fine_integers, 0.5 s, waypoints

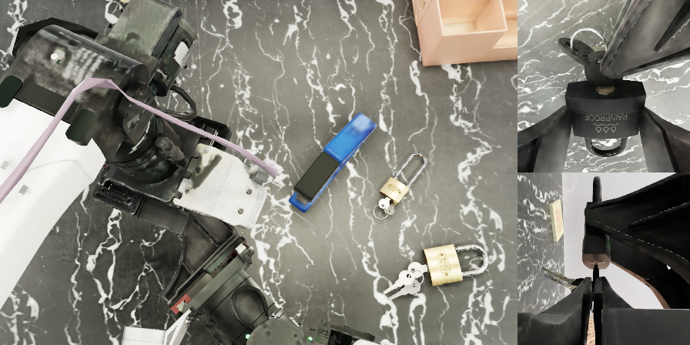R 280 69 140, 78 63 -2, 2 1 100, 4. L 315 101 145, -12 -22 -97, -89 46 1, 55. Camera 160 10 750, 24 -3 -97, -10 -100 1
27978,6935,14006,8267,17113,16772,443,31467,10137,14497,15140,-24945,1841,5482

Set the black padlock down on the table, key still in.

27199,8074,15084,7480,17088,17576,0,31840,8105,14037,14472,-24558,2838,1376
